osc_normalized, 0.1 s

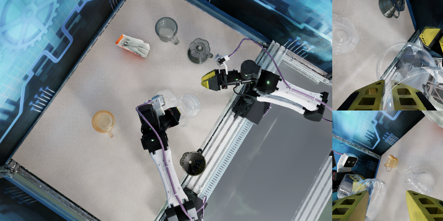R 213 -191 234, 79 59 -20, 18 -53 -83, 47. L 245 -27 229, -12 -73 -67, -46 -56 69, 7. Camera 191 149 1394, 7 -14 -99, -84 -54 1

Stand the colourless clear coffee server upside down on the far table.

[0.000, 0.047, 0.007, 0.066, 0.009, -0.006, -0.03, 0.028, 0.003, 0.008, -0.050, 0.085, 0.065, 1.00]
